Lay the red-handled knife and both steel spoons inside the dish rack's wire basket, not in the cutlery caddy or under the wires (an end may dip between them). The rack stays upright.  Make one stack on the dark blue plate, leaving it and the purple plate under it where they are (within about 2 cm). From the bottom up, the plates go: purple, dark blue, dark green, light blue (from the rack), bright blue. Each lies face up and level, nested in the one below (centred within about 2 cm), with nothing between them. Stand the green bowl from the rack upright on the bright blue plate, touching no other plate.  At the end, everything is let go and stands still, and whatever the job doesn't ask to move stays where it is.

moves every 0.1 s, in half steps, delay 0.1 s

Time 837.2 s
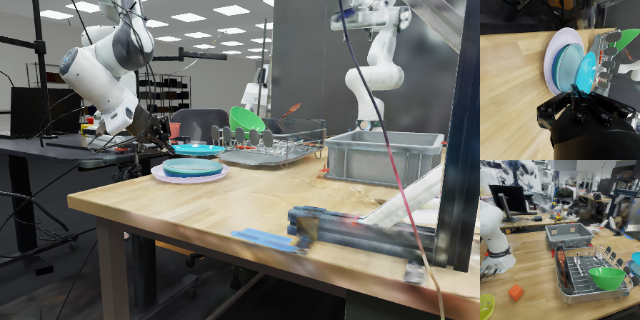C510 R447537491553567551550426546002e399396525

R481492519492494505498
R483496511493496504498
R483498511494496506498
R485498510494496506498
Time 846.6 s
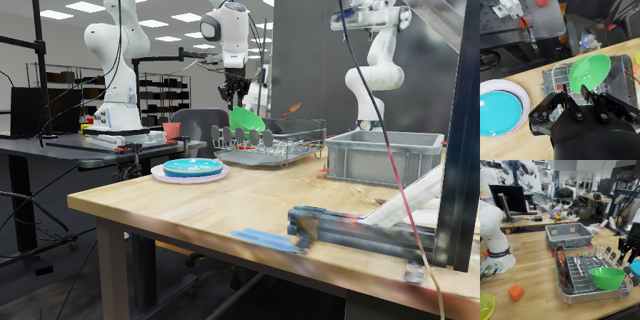C510 R492509570499592540577475559040e410370575

R499558529495502489500
R504566533497502488500
R506570532499500491500
R511564524500500493500
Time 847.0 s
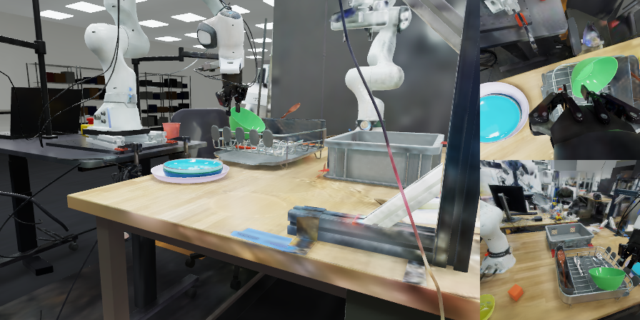C510 R490516573502593537577475559040e411371576

R516558518
R519548514
R519542514
R519532512
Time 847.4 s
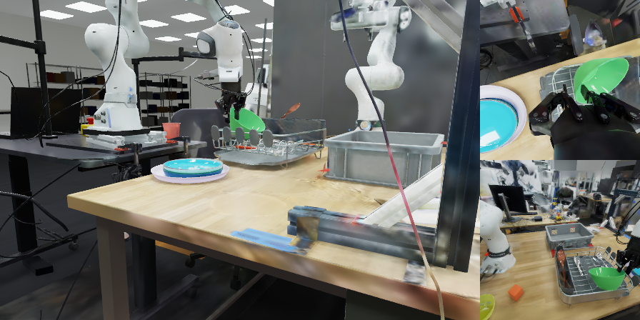C510 R489522575502593537576475559040e415373574

R520524509
R520518506
R519514504
R519512504
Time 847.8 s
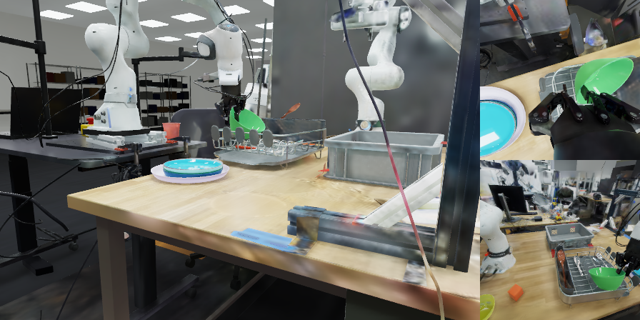C510 R490524576502593537576474559040e416373573

R518512505
R514510503
R509506499
R505502497
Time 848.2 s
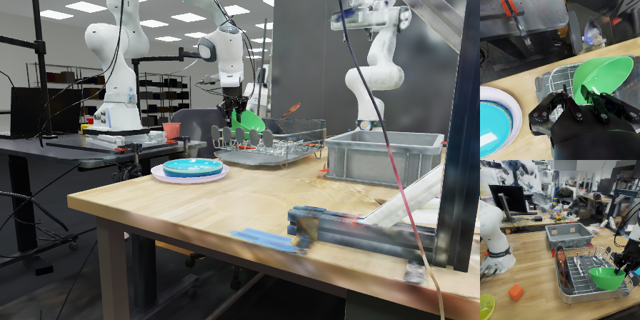C510 R492525577504593538576473559040e418374573

hold
R499496498
R497496499
R496496500
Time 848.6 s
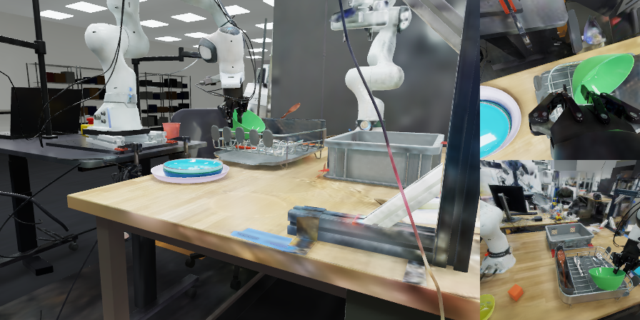C510 R492525576504592538576472559040e418375572

R496496500
R496496500
R496498500
R496498500
R496498500
R496498500498500501460
R496498500498500501460
R496498500498500501463
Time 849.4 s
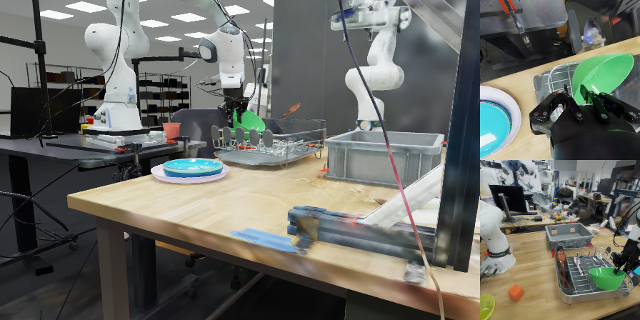C510 R492525576504592538576472559027e418375572

R496498500498500501474
R496498500498500501484
R496496500498500501495
R497498499
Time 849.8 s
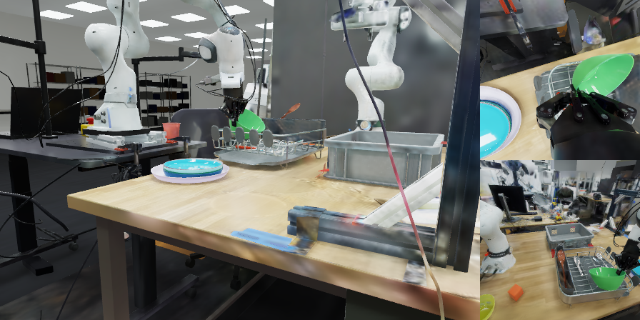C510 R492525576504592538576472559004e418375572

R498498501
hold
hold
hold
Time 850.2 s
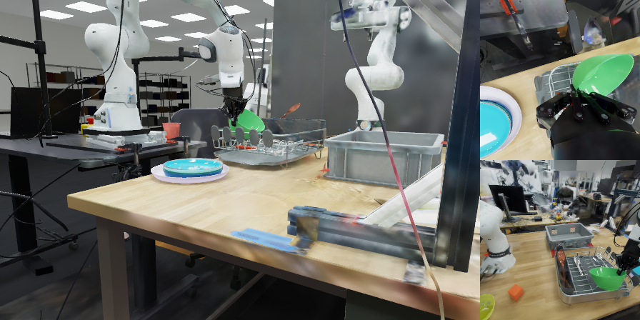C510 R492525576504593538576472559004e418374572

hold
hold
R500482500
R499464498
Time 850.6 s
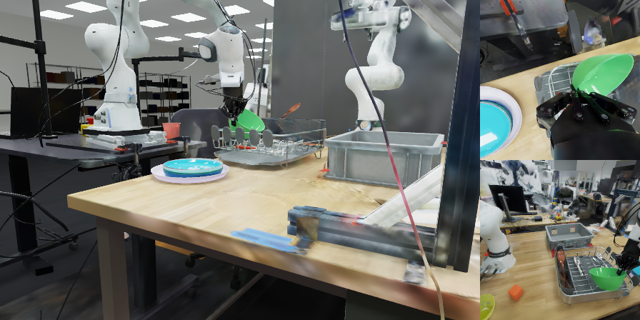C510 R492525577504593537576473559004e417374573

R499414498
R496370498
R484342479500498496496
R473330458497498492496
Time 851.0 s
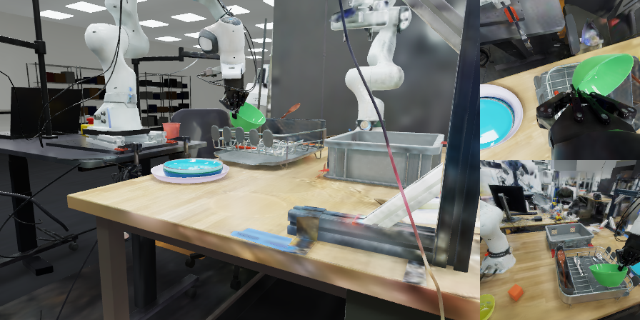C510 R493512577504593537576473560004e409370578

R449370416491498486496
R429414384487498482496
R411476360484494479496
R404518348484490475496
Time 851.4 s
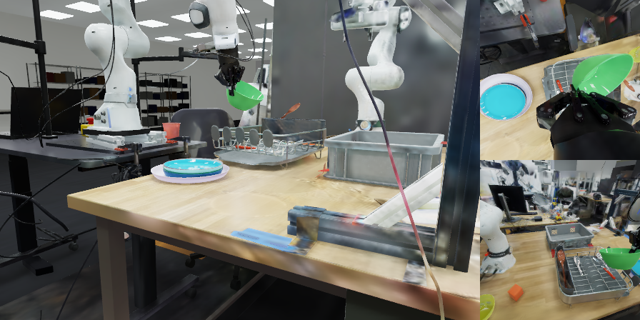C510 R487495563512594531574471561004e394366585

R407544341483490473496
R415556339481490470496
R421556342480490468496
R427556340480492468496
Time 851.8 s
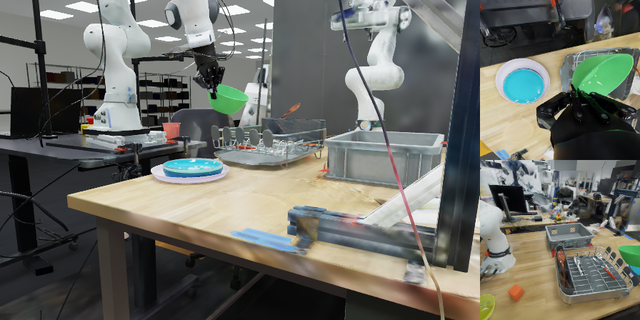C510 R472501539523595522567468567004e389365584

R428558337480492468496
R429562332479492471496
R427570328479492471496
R429578325477492472496
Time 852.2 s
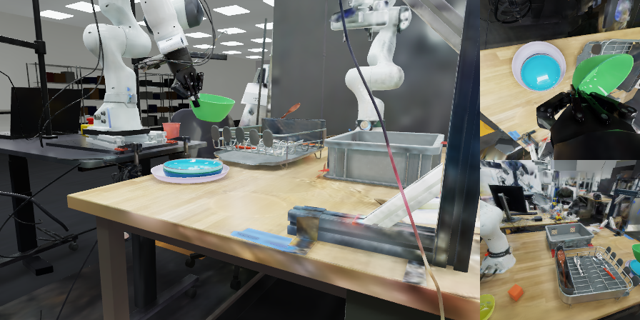C510 R460508518538592514559464572004e391366576

R441598336480492475496
R450618350481492481496
R471618391487494487496
R489610426493494493496
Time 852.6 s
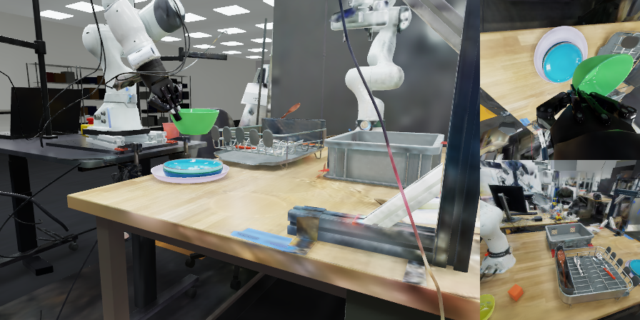C510 R450519499547588507554465576004e399370563

R503578453495494496496
R510548468495496496496
R513524473497498495496
R512510478497498495496
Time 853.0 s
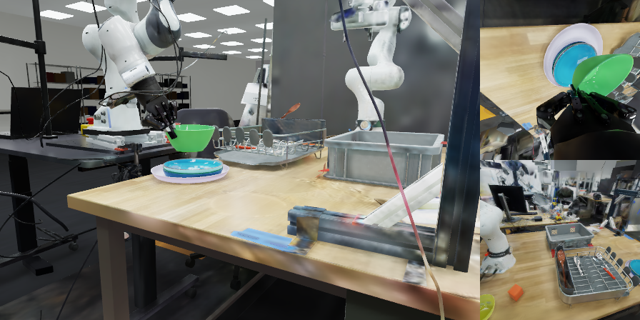C510 R449528496547588507553466578004e405375554

R510508479497498495496
R508508483497498495496
R505510485
R501512490
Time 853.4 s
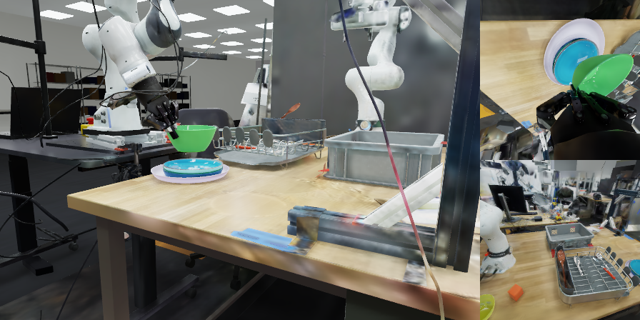C510 R450528494548587506552466578004e406376553

R498510494
R498504497
hold
hold
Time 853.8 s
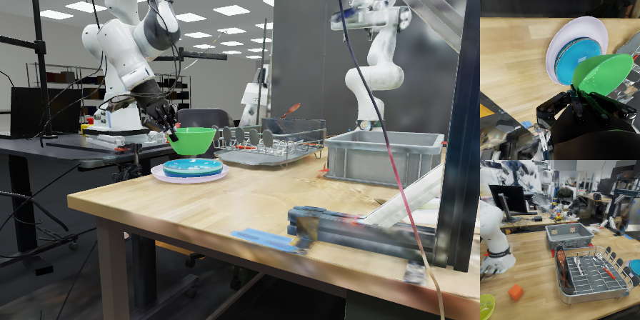C510 R450530493549587506551466579004e407377552

R501496502
R501496502
R499496503
R498496501
R498496501
R498496501
R499496503
R499508503
R499522503498502501496
R498532501
R496542500498502504496
R493548500499500506496
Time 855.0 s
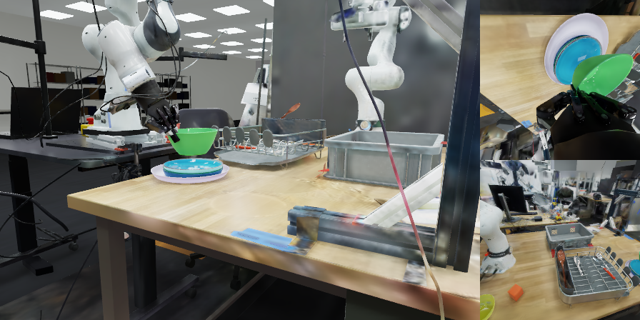C510 R451531494550586506552465578004e408378551

R492550495497500507496
R495546492497500507496
R495542489497500507496
R494538487497500507496
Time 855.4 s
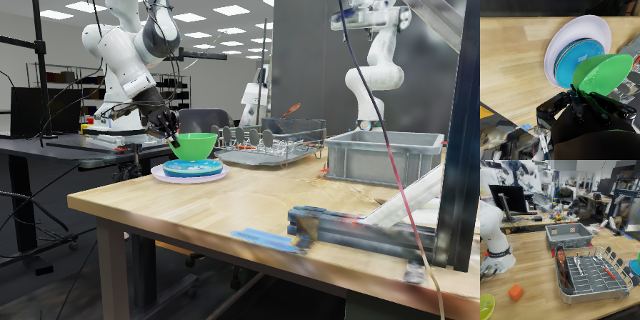C510 R451535495550586506552465578004e409380548

R493536488497500507496
R493530488497500507496
R492526491497500507496
R494520490496500505496
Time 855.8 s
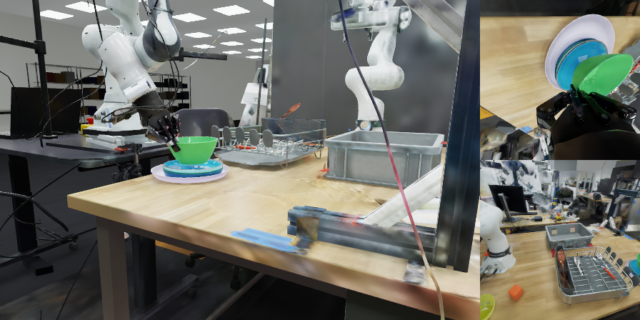C510 R451538494550586506552465578004e411381547

R494518490496500505496
R492516491496500505530
R492516491497500507530
R494516494499500506528
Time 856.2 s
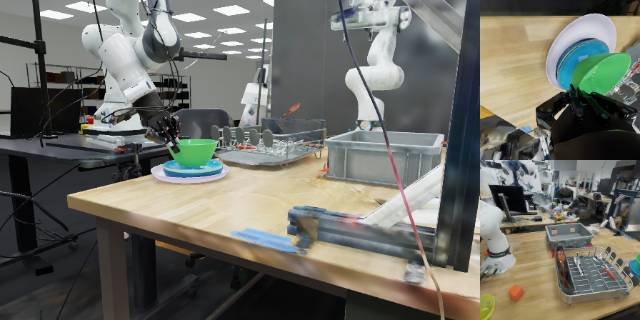C510 R451538494549587505552466578017e411382546

R495512496499500506518
R497508499499500503508
R499504498
hold
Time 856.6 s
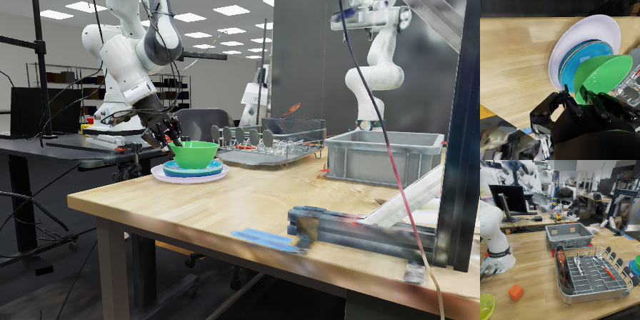C510 R450540493548588505553467578035e412383545

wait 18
R491484501
R484472501
R474448500
R465426501
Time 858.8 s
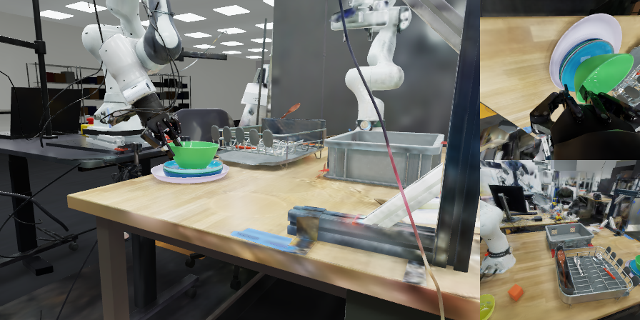C510 R449538492548588503553468579035e410381547

R459394495
R456368490
R456358483505500497540
R455356481507500496540
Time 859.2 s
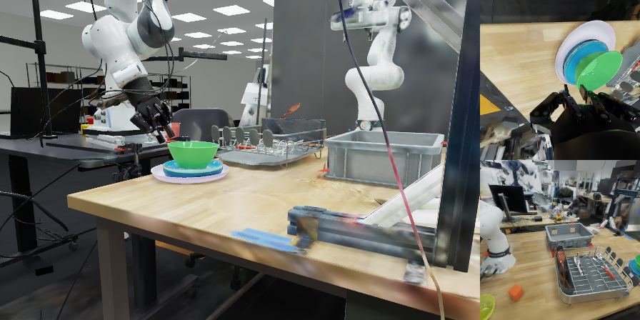C510 R443523487546589502553470579037e403375554

R460386490507500496540
R466416498508500497533
R475456509507500500523
R484484515508500502513
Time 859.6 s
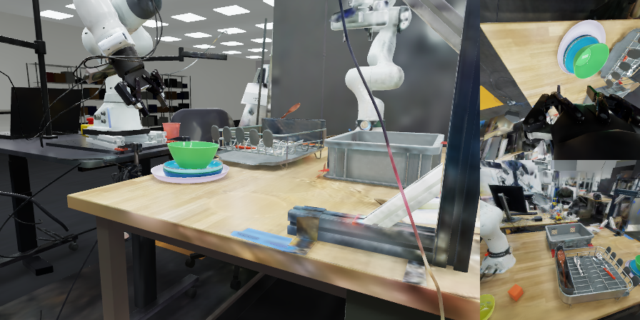C510 R439508482549587501553470579077e394369563

R487500517509500504500
R489504516509498504500
R491504515509498504500
R491502513508498502500
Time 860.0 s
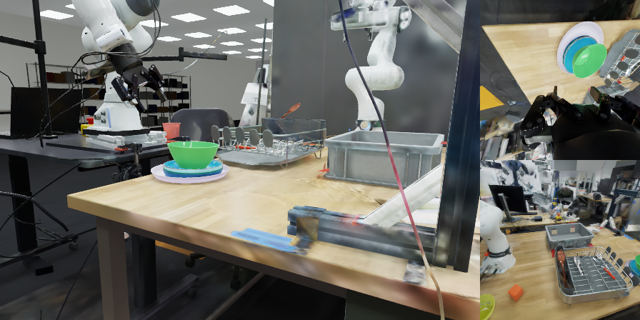C510 R438508484548588502553469579080e392369564

R493502507506500501500
R495500503
hold
hold
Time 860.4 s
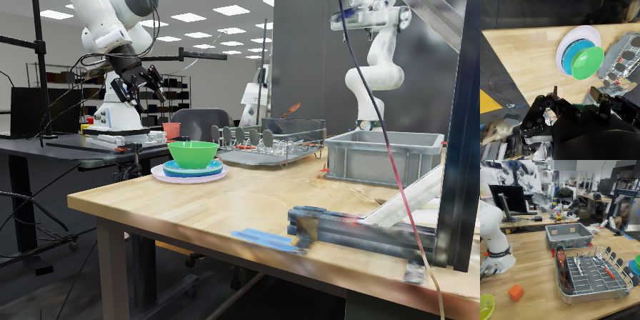C510 R437508485548588504553467578080e392368564

hold
hold
hold
hold
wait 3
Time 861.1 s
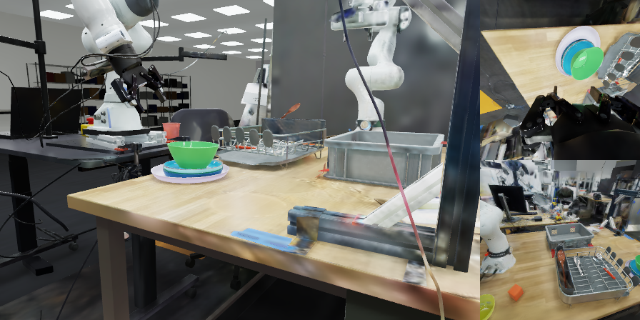C510 R438508485548588505553467578080e392368564

hold
hold
hold
hold
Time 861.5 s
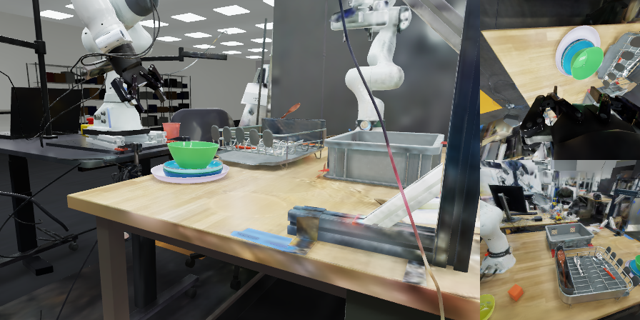C510 R437508485548588505553467578080e392368564

hold
hold
hold
hold
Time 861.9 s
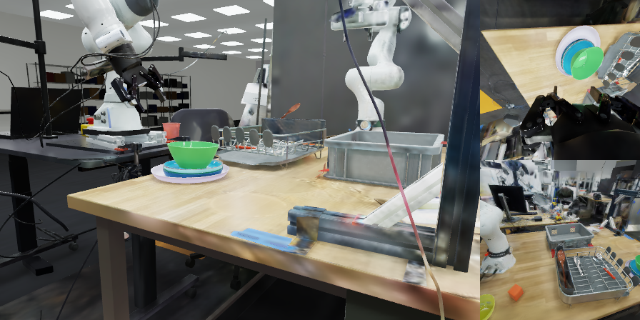C510 R438508485548588505553467578080e392368564

done
